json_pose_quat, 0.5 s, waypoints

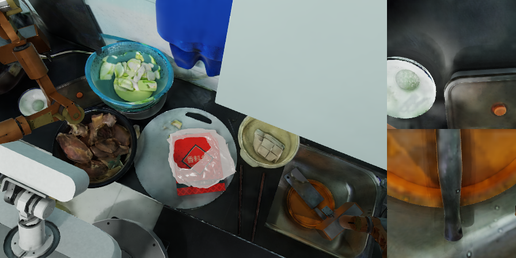R 380 -737 -143, 10 -5 -99, 87 -49 11, 80. L 433 461 153, 1 0 -100, 70 -72 1, 84. Camera 157 -257 1074, 28 12 -95, 40 -92 0
{"right": {"position": [0.380, -0.737, -0.143], "rotation": [0.048, 0.862, 0.504, 0.028], "gripper": 0.080}, "left": {"position": [0.433, 0.461, 0.153], "rotation": [0.002, 0.927, 0.376, 0.007], "gripper": 0.084}}

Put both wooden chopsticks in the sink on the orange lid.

{"right": {"position": [0.377, -0.651, 0.011], "rotation": [0.014, 0.968, 0.249, 0.011], "gripper": 0.084}, "left": {"rotation": [0.002, 0.927, 0.376, 0.006]}}
